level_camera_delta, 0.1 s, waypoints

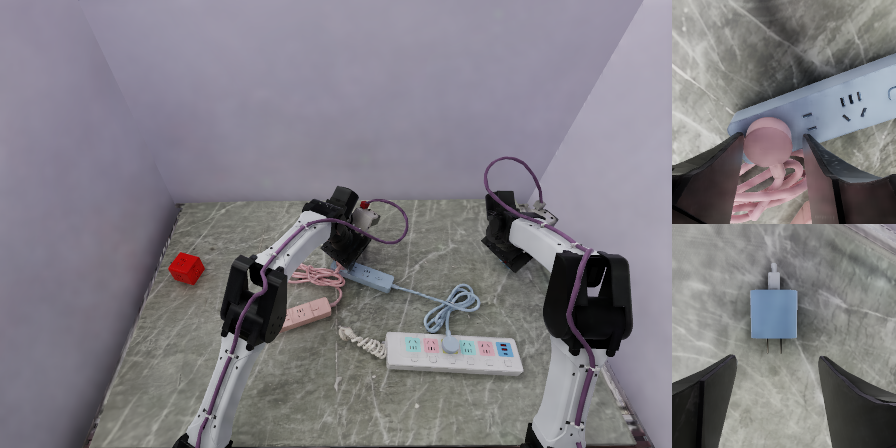R 462 766 557, 61 72 32, 47 -1 -88, 67. L 19 778 551, 32 90 28, 71 -4 -70, 48. Camera 823, 0 75 66, 100 0 0

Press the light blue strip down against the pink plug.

R500500500500499500501 L480470490501499501501
